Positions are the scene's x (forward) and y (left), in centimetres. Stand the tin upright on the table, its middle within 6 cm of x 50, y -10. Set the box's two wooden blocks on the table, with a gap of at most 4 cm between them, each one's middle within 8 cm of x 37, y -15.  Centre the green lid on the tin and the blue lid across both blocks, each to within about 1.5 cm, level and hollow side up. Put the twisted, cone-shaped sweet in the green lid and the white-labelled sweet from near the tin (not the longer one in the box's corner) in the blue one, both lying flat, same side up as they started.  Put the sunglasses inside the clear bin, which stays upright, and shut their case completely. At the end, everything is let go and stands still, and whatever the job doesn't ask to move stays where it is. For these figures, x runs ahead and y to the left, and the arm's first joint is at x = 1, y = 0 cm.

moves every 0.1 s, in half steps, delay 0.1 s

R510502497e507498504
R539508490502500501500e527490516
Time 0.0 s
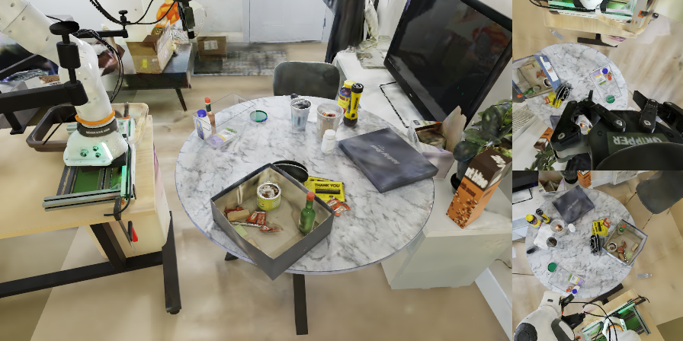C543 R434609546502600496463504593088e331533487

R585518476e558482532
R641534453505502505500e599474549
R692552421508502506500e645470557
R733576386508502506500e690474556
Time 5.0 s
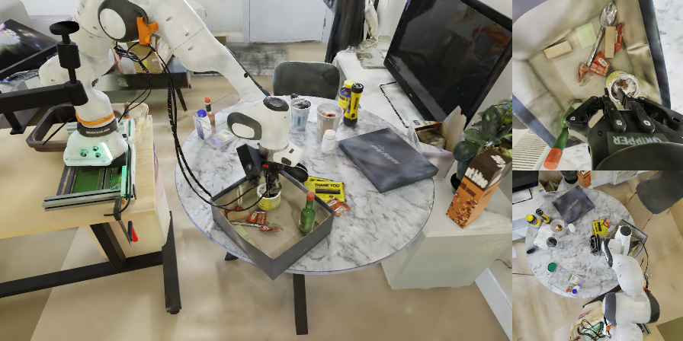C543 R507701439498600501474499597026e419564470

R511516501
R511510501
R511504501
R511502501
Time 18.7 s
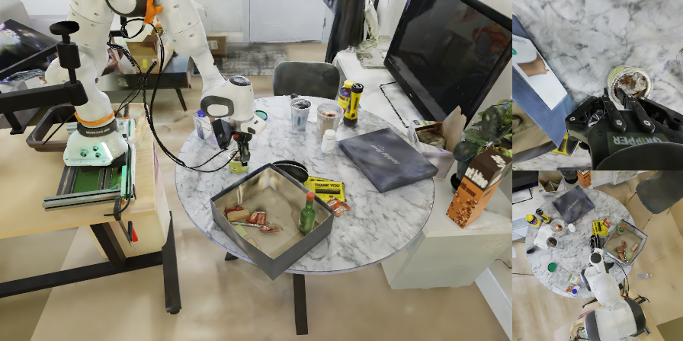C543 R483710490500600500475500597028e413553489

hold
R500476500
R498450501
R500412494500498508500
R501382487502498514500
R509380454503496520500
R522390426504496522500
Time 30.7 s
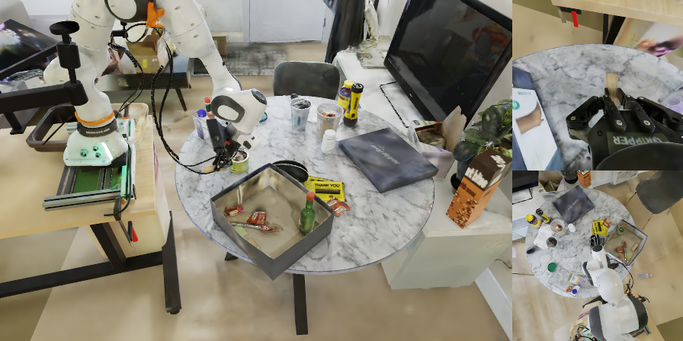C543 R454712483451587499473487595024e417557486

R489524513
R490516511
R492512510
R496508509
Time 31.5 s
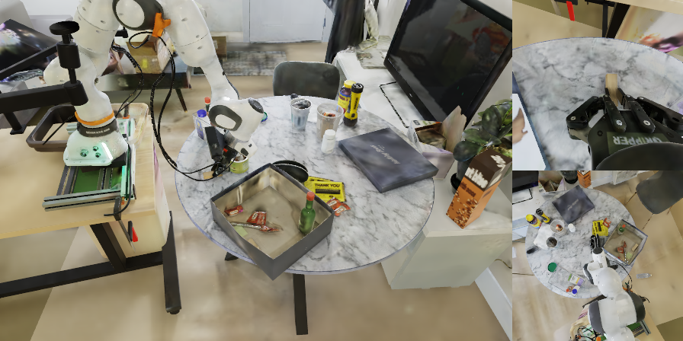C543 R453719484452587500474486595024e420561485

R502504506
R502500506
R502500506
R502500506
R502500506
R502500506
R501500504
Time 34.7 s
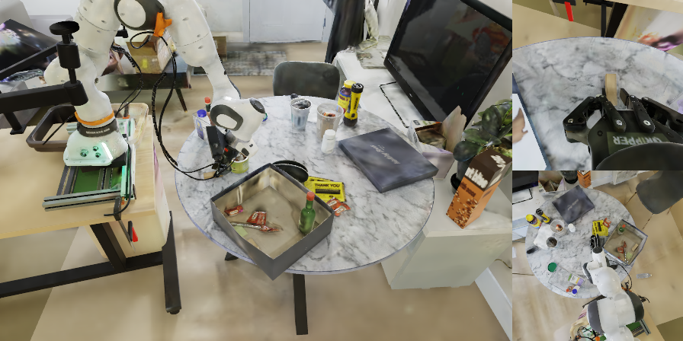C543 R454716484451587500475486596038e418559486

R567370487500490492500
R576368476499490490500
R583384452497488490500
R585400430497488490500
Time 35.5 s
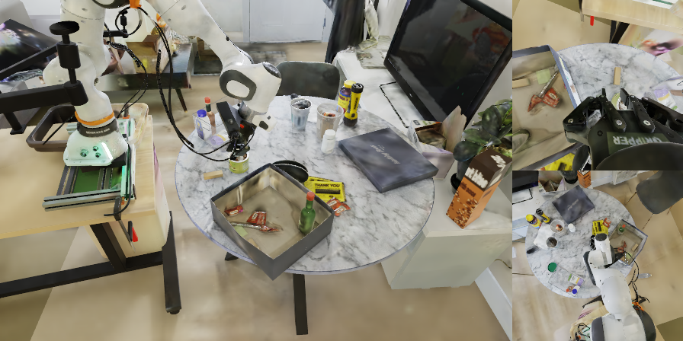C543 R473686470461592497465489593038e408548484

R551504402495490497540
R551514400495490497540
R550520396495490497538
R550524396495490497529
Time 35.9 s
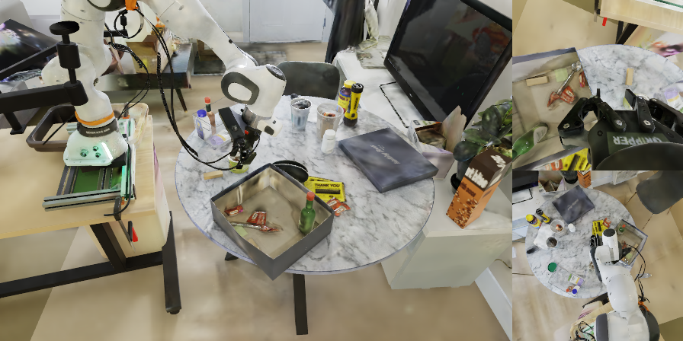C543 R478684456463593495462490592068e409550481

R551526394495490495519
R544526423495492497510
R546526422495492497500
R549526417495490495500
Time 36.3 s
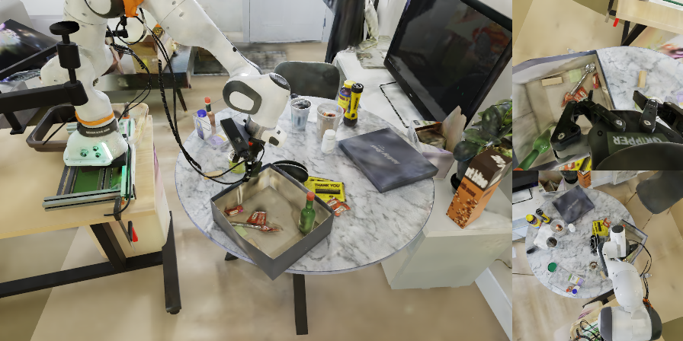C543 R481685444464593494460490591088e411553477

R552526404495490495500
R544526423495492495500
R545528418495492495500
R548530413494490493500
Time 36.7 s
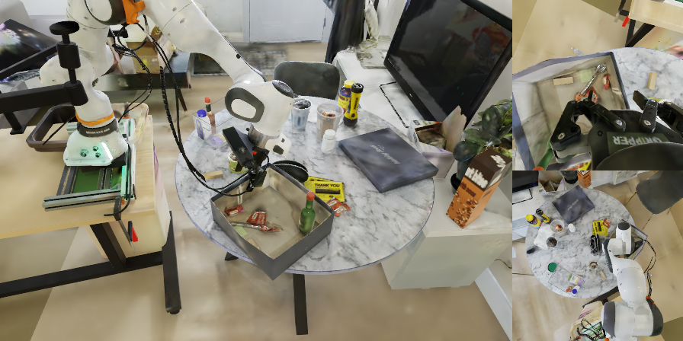C543 R484686434466594493458491590088e413556473

R553532402494490493500
R546530422495492495500
R547536418494490493500
R546542414492490494500
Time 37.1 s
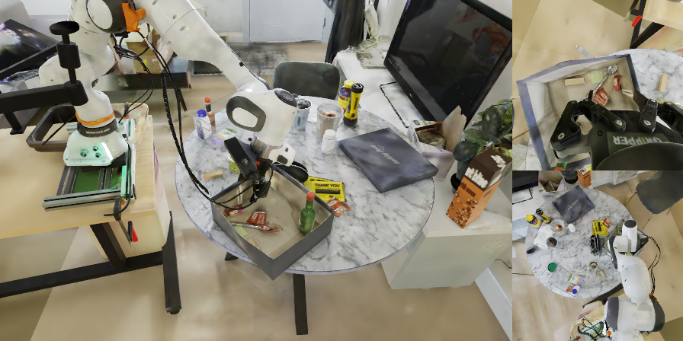C543 R487687423468595493455492589088e415560469

R549546403492488494500
R546558397494488491500
R543570396494488491500
R540578399494488491500
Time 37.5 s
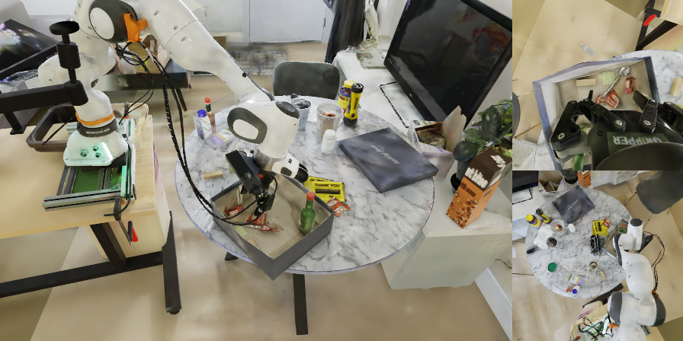C543 R490691411472596491452494588088e418565464

R533590411494488493500
R528592427492488494500
R524590442492490494500
R523580453492490494500
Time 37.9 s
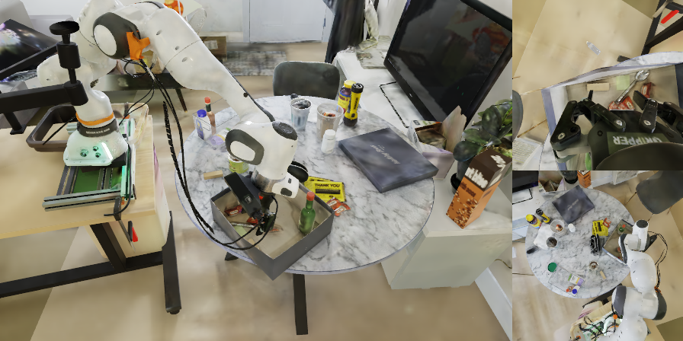C543 R491702401475596490449495586088e420572459

R523560463493490496500
R521552470493492496500
R521544476493492496500
R519544478493494496500
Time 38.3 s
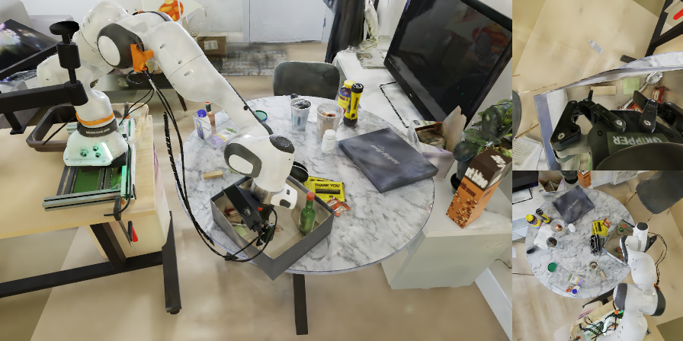C543 R491708399476597489448496585088e422577457

R517542479493494498500
R517542479493494498500
R517542479493494498500
R517542479493494498500
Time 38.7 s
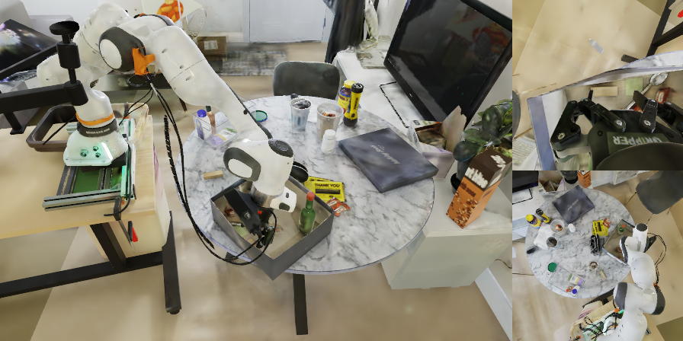C543 R491711399477597489448497585088e422579457

R515538479493494498500
R517532479493494498500
R518526481493494498500
R518522481493494498500
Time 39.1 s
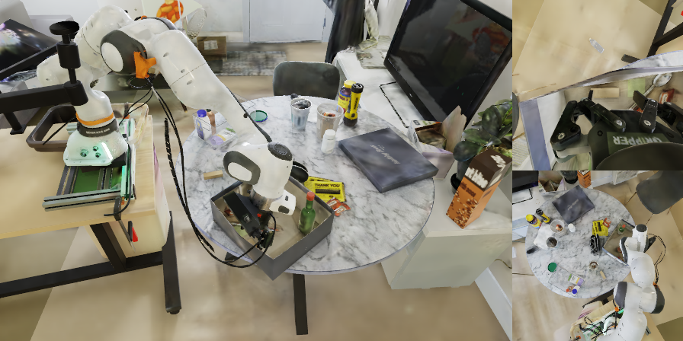C543 R490713398477597489447497585088e423580456

R518522481493494498500
R518522481493494498500
R515520486495496497500
R510516491
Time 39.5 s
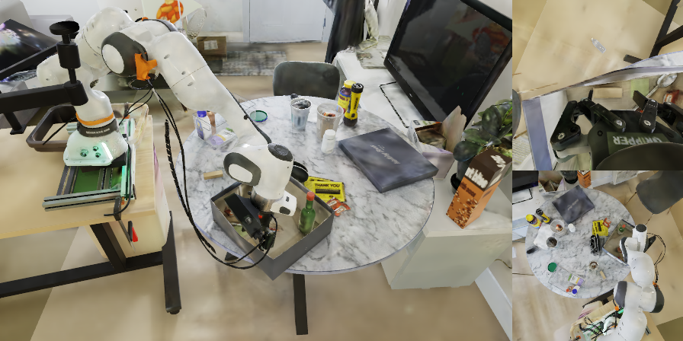C543 R492715397478597487446499584088e423582456

R507508496
hold
R502496499
R499494502
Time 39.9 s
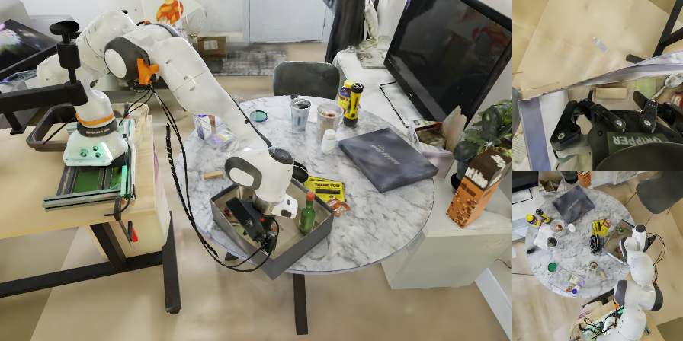C543 R493717396479597486445500584088e424584455

R497496503
R497496503
R495496503
R495496503
R495496503
R495498503
R495498503
R495508503
R495518503
R495522503
R498528501
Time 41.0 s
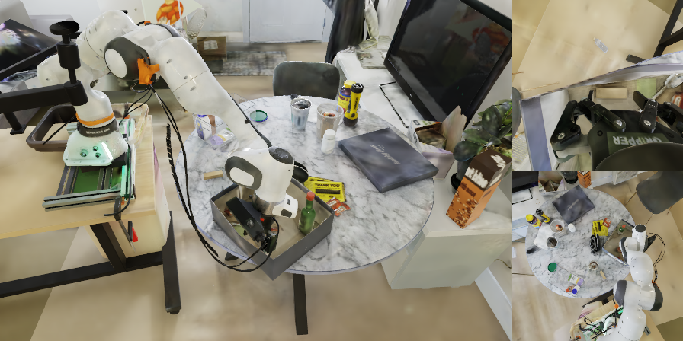C543 R493717396478597486445500584088e424584455

R500530500
R502532499
R505528497
R507528496
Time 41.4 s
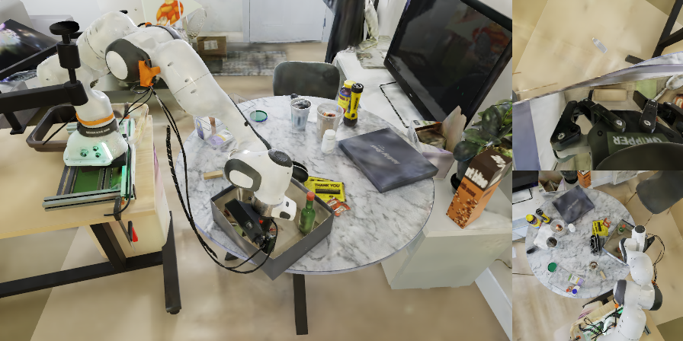C543 R491720397477596486445499583088e424585455

R509528496
R511524495
R511520493
R513514493
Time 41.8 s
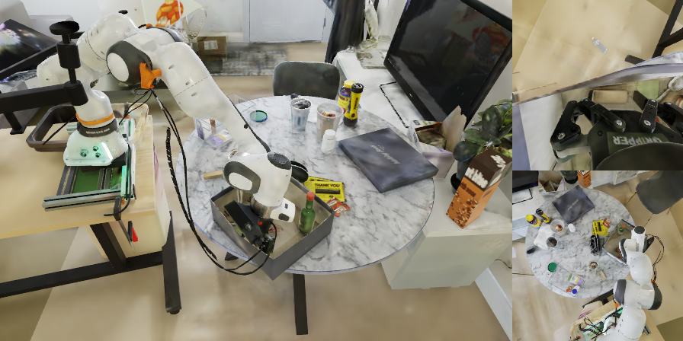C543 R491721397477596486445499583088e425586455

R513514493
R513514493
R513514493
R511514495499500498460
R507514496499500498460
R504510499500500500460
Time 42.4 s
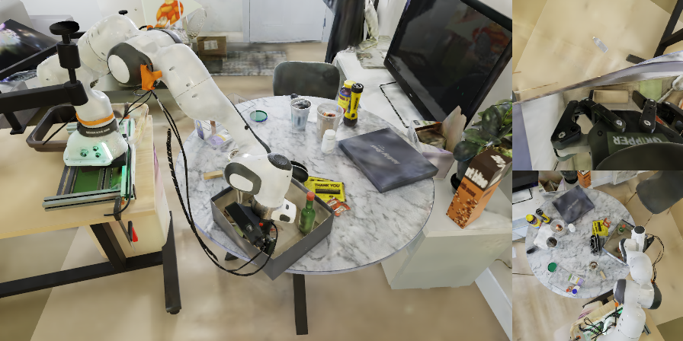C543 R492723396478597486445500583075e425587455

R502502499500502500460
R500504500500502500460
R499504502500502500460
R497504503
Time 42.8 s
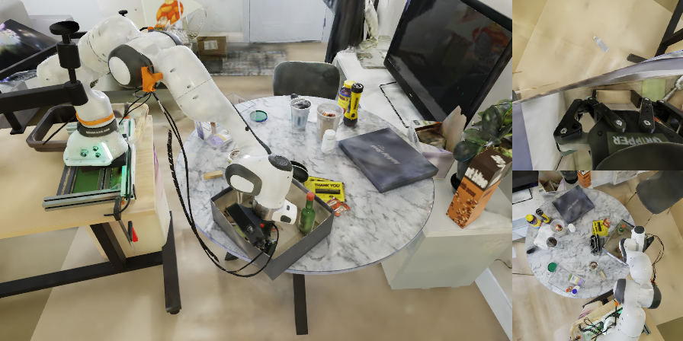C543 R493723396479597486445500583075e425588455

R497504503
R497504503
R497504503
R497504503
R497502503
R497502503
R497502503
R497502503
R497502503
R497502503
R497502503
R497502503
R497502503
R497502503
R497502503
R497502503
R499476504501504502490
R502450506501508502490
R508414516501524502490
R513378526502538501490
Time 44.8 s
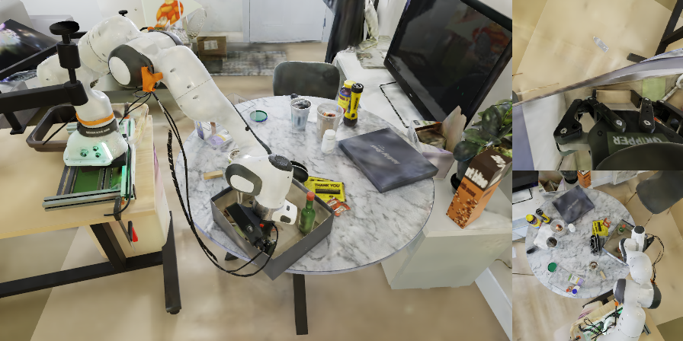C543 R493722396478597486449501586075e425587455

R510356539502548501490
R502348549502552501490
R487360561502554501490
R471374572502556501490
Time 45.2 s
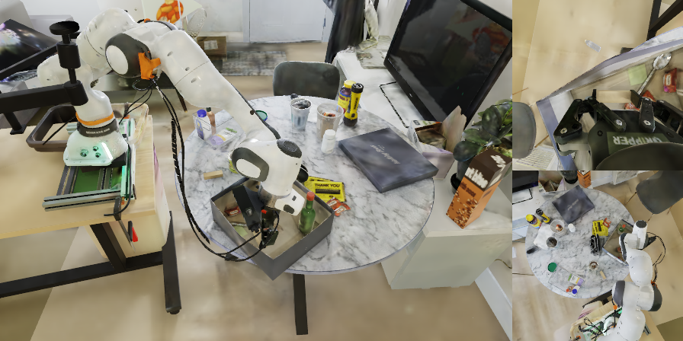C543 R497706401476597492472501596075e424580458

R453396582503556503490
R441408590503554503490
R444428572505540503490
R439436576504538501490
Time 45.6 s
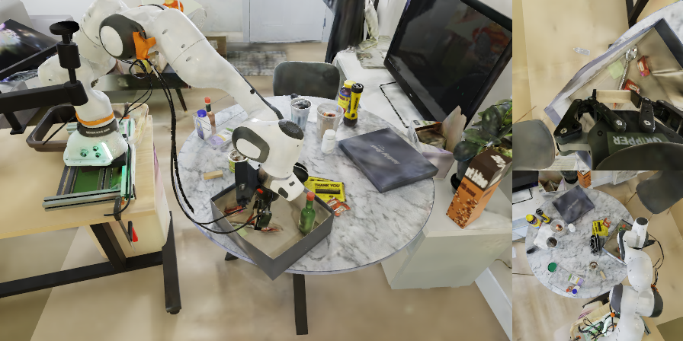C543 R494697410475597498499502600075e421571463

R432440582504538501490
R435444577504534501490
R433446584502534499490
R432450588501536498490
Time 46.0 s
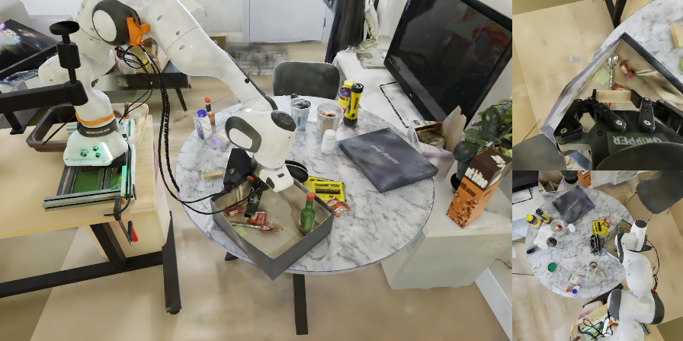C543 R488694419473596504517501599075e418564467

R431454586501536498490
R427454591501536498490
R425454592501538496490
R426456589501536496490
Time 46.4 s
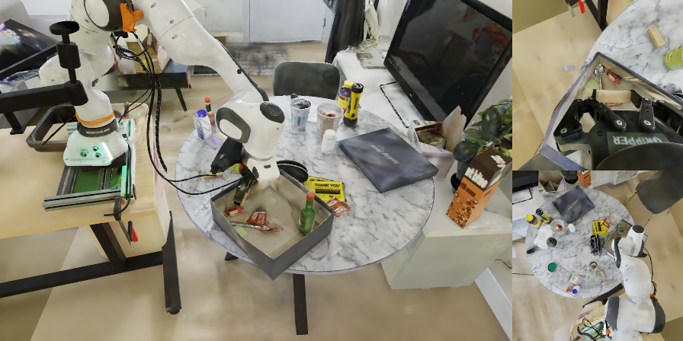C543 R481692431474596508535501594075e413557471

R425458592501538496490
R423460594501540496490
R427462587501536496490
R428470589501538496490
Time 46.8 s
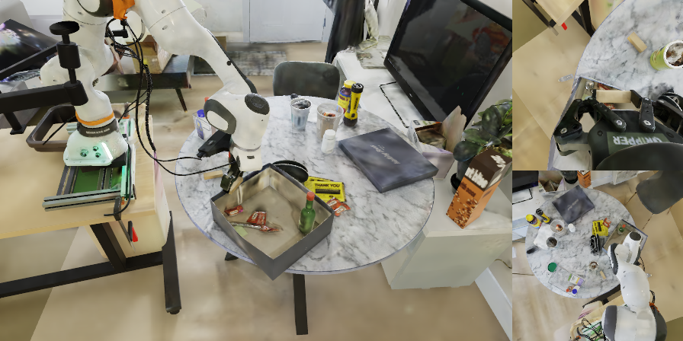C543 R473691442476596513553502585075e408550475

R428476589501542496490
R437478576501536496490
R437488576501538496490
R440498578501542496490
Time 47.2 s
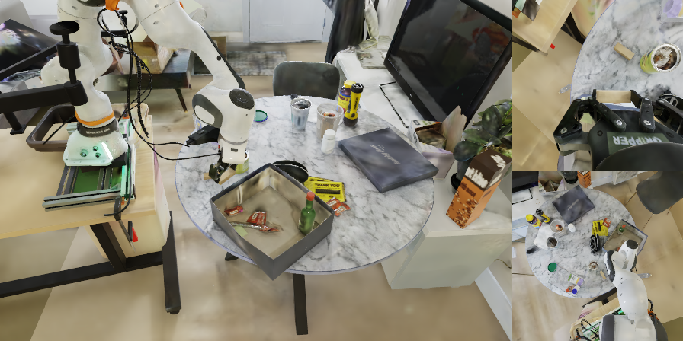C543 R466692453479596517569502573075e403546479

R451494564501534496490
R453508566501536496490
R455518567501540496490
R461512558503532495490
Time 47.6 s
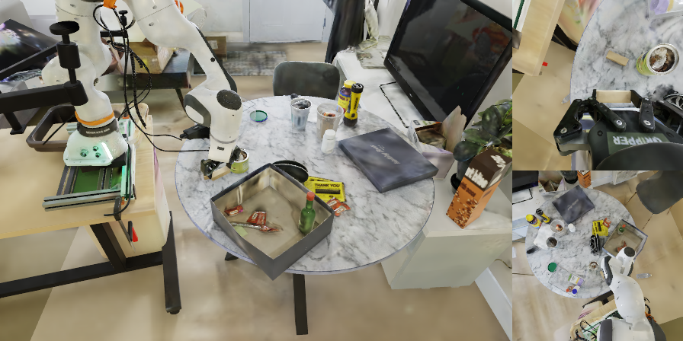C543 R461697461483597520582502557075e402544481

R463526557501534496490
R468538554501538496490
R475538546501534498490
R476552541501534498490
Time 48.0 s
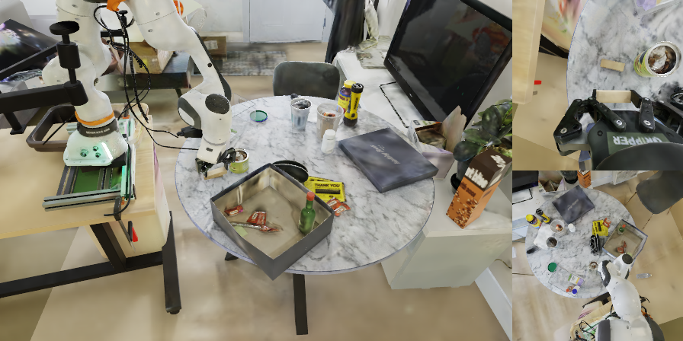C543 R457704468489597523591501541075e404546481

R482556536501532498490
R485552531501528498490
R489548521502518499490
R493538512502510499490
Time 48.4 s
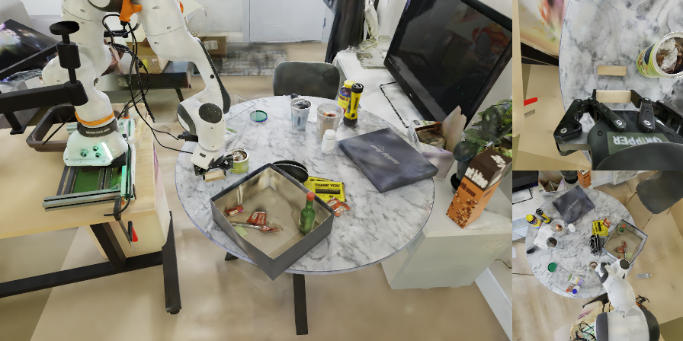C543 R454714472492597524596501527075e410550481

R500528506
R507514504
R509508504
R510506506503500495490
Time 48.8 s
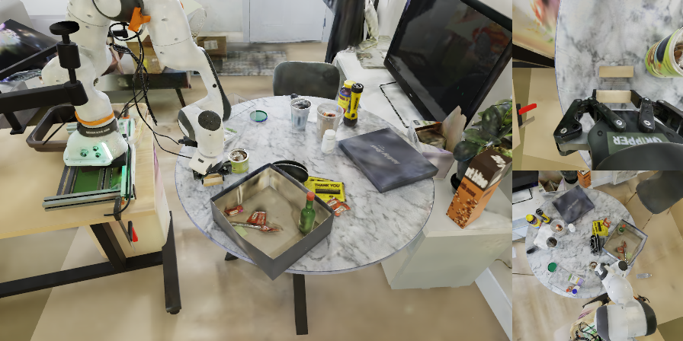C543 R453720472491597524597503525075e414554480

R508504506503498495490
R508506506503498495490
R508506506505496495490
R507506504505496495490
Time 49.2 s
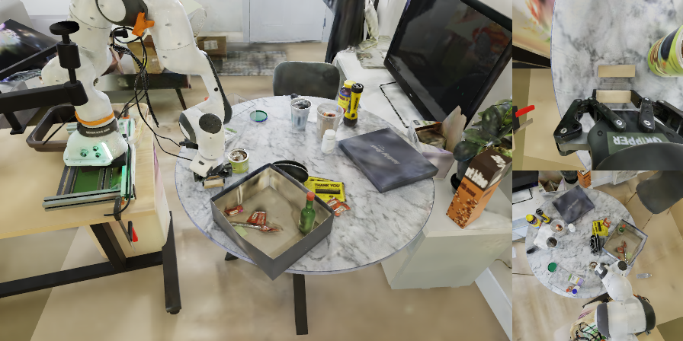C543 R453723472491597523597503524075e415556479

R507502504505496495490
R505502505503496495490
R505500503503496495490
R503500503503496495490
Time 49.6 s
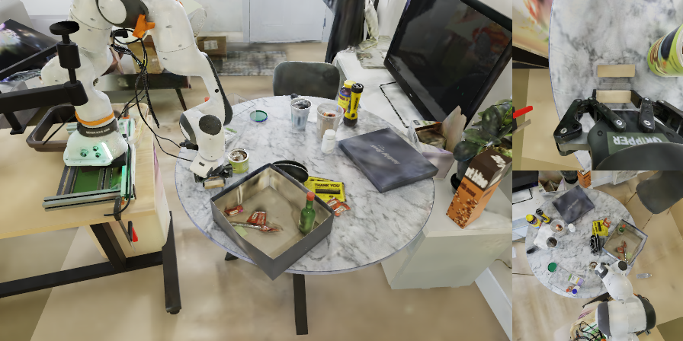C543 R454723472492597524597502524075e416557478

R503500503503496495490
R503500503503496495490
R501500504
R499500504502498499514
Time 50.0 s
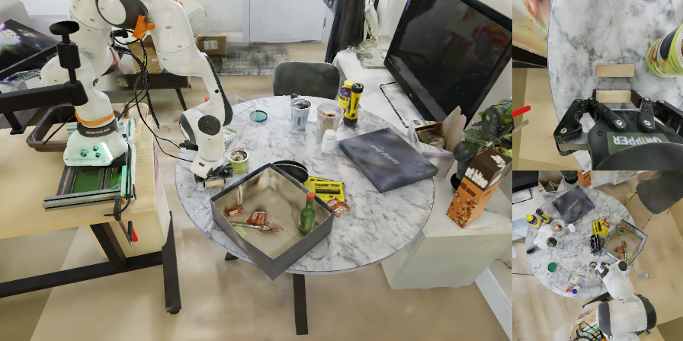C543 R454723472493597525597500525075e416557478

R499500504500498500513
R499500504500498500513
R501498502500500500507
R504492499
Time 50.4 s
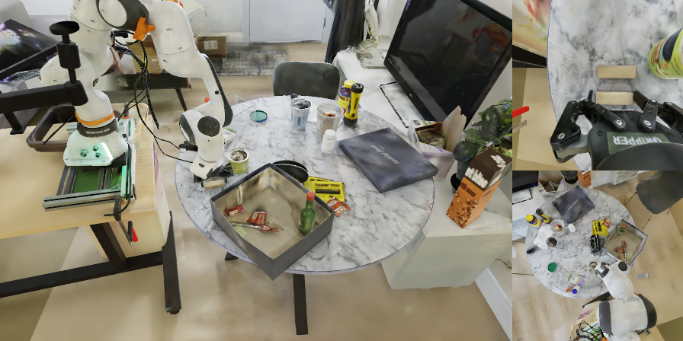C543 R454725473493597525597501526088e416558477

R505490497
R503488497
R501490498
R498490499
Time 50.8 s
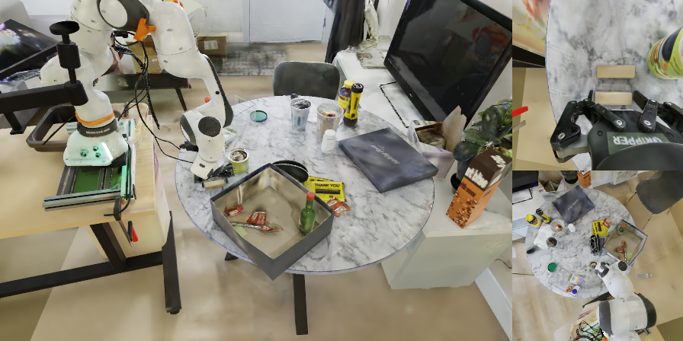C543 R454724473493597525597500525088e416558477

R498490499
R498492499
R496494499
R492496500
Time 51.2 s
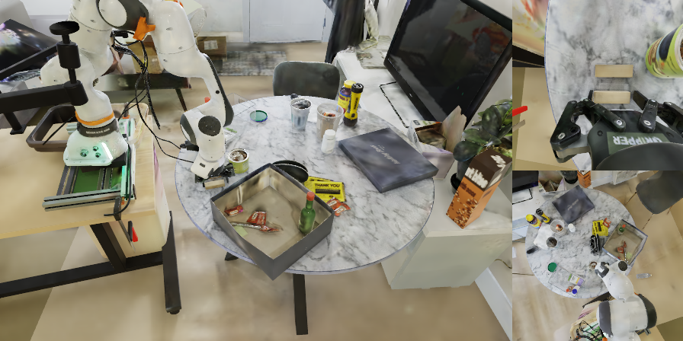C543 R455724472494597525597500525088e416557477

R490498503
R490498503
R495498503
hold
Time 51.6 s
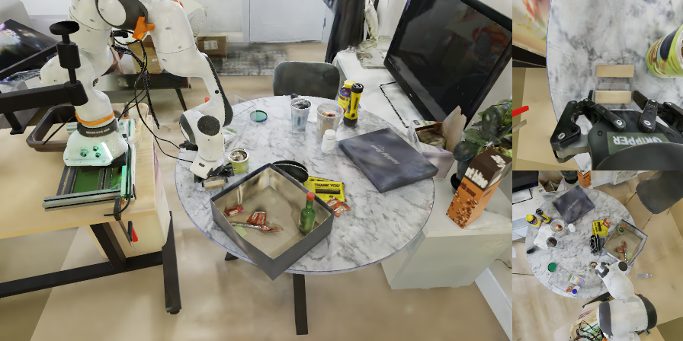C543 R454723472494597525597500525088e416557477

hold
hold
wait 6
R501476498498496501500
R503450495498492501500
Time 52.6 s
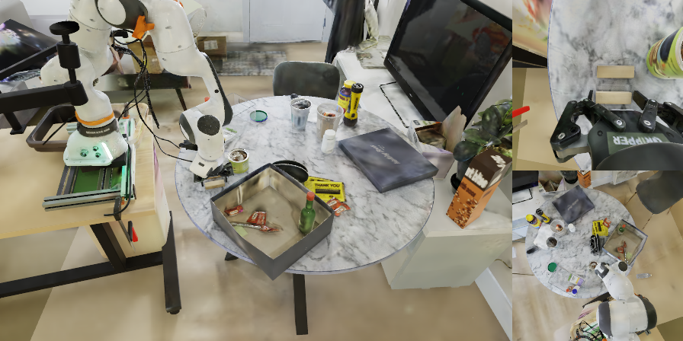C543 R454723473493597525597500525088e415556479

R518418489492478500500
R532394488486466502500
R552396495482456503500
R567408503482454501500
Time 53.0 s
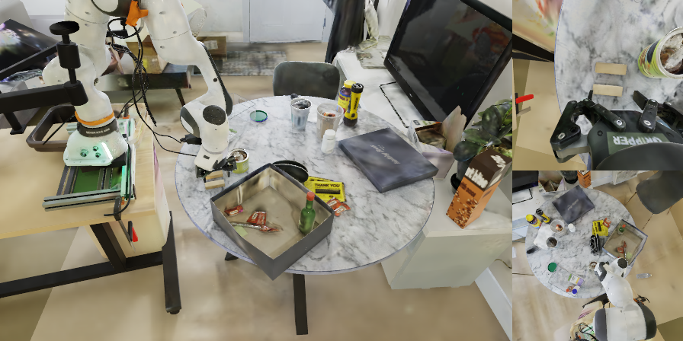C543 R459711471490598519592502538088e410550483

R579434510480452501500
R587456508480450503500
R593474507480452503460
R599486505480454503460
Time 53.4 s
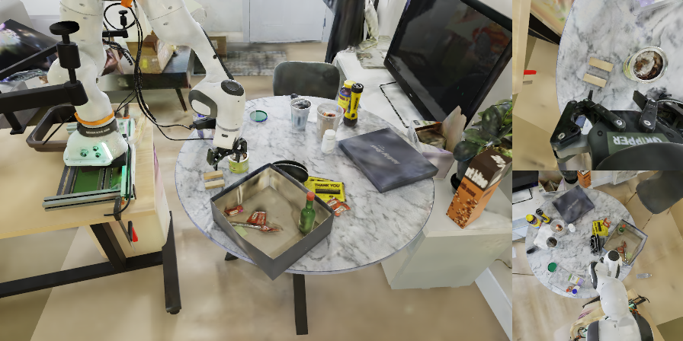C543 R470700474487599507581507559085e406546490

R585496501482462503460
R589504500483464505460
R593510501483464505460
R596512502483466505460
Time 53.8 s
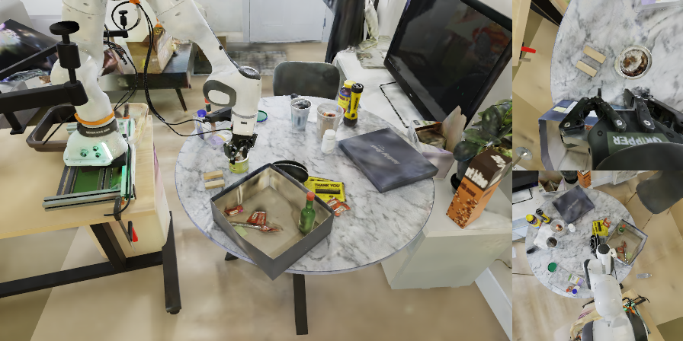C543 R481695477486599498568511572045e408548494

R602512504483464505465
R607510507482462503475
R603512506482464503485
R605512508482460503495
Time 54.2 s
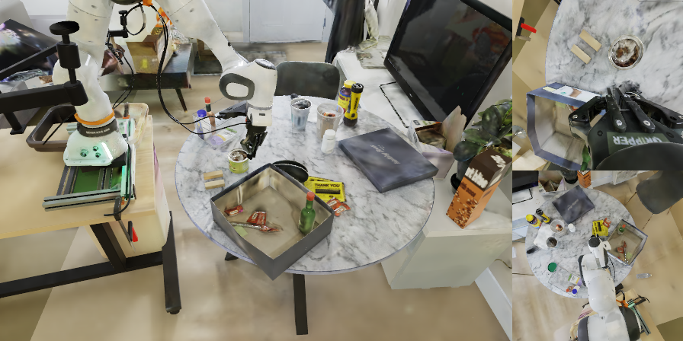C543 R494693479486598489556517581010e412552497

R607512507481456505500
R594516503485460504500
R594518505483456505500
R598518504481452505500
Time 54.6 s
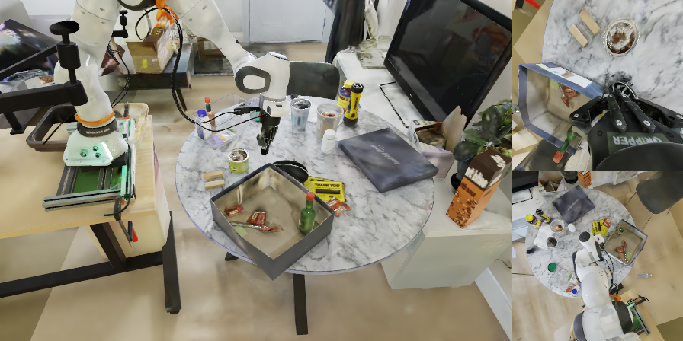C543 R505691482488597480542523588010e417557500

R599520505481454505500
R595522508485460504500
R584526507486468504500
R573528502488472503500
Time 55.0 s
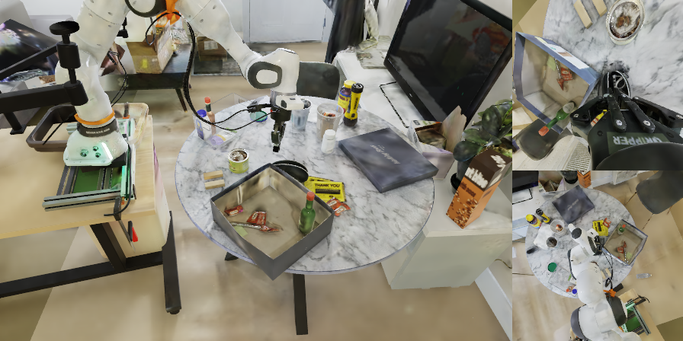C543 R516690484492596471526530592010e421562503

R555528496490480503500
R542536495493482504500
R534542495493484504500
R530544494495484503500
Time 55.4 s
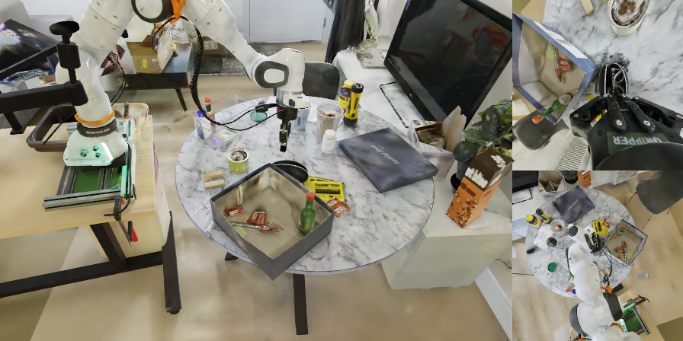C543 R521691485493595469521532592010e423566504

R528546497495486503500
R526544497494486502500
R526544497494486502500
R527542499494486502500
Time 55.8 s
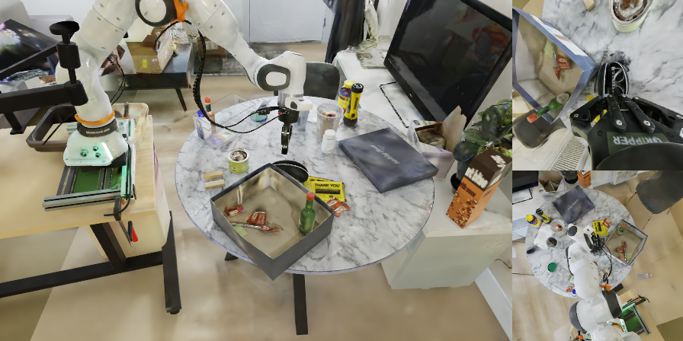C543 R522694485493594467519533592010e425569504

R527538499496486501500
R524532498496488501500
R522528496498488501500
R522526496498490501500
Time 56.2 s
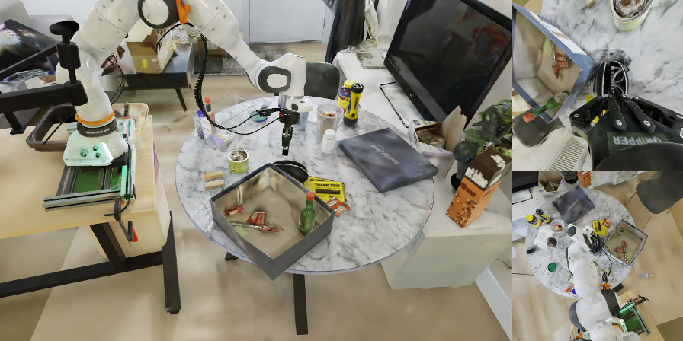C543 R523696485493594467518534592010e426570505

R519526495498490501500
R519526495498490501500
R515526496498492501500
R514520496498494499500
